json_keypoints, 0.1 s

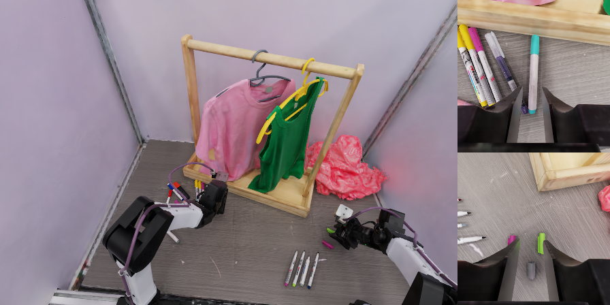R 282 -303 79, 55 59 -59, 82 -52 24, 32. L 388 131 38, 76 -11 -64, -16 -99 -3, 28. Camera -104 59 864, 68 4 -73, 7 -100 1
{"right": {"points": [216.5, -373.4, 149.5, 261.4, -289.0, 72.4, 303.5, -316.1, 84.6]}, "left": {"points": [296.9, 143.7, 114.8, 384.4, 107.4, 37.3, 392.1, 154.5, 38.7]}}

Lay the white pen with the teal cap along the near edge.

{"right": {"points": [216.4, -373.3, 149.4, 260.9, -288.8, 72.3, 303.7, -316.2, 84.6]}, "left": {"points": [309.4, 142.6, 118.8, 398.0, 98.8, 46.7, 407.9, 146.1, 46.3]}}
